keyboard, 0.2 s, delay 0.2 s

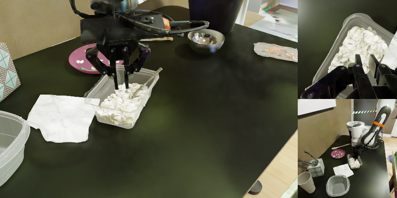R -65 333 478, 0 100 0, -99 0 -16, 19. Camera 435, -1 62 78, 100 1 0

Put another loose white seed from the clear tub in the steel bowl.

-
